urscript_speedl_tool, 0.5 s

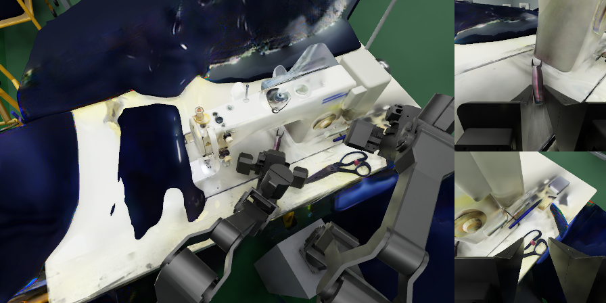R 368 565 306, 23 81 54, 92 0 -39, 32. L 136 698 343, 25 36 90, 96 0 -27, 11. Camera 718, 0 89 45, 100 0 0

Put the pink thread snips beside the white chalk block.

speedl(in_tool([0.000, 0.000, 0.000, 0.00, 0.00, 0.00]), a=5) # right
rq_move(161) # right
speedl(in_tool([-0.061, -0.018, -0.186, -0.13, -0.03, 0.04]), a=5) # left
rq_move(242) # left
